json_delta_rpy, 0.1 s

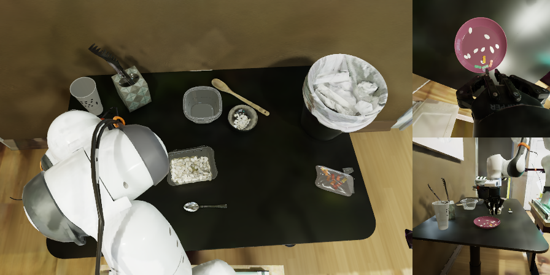R 420 325 98, -4 2 -100, -82 -58 2, 24. Camera 33 -48 1137, 45 0 -89, 1 -100 0

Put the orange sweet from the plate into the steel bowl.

{"arm": {"position": {"x": -0.4, "y": 0.2, "z": 0.1}, "grip": 0.26}}
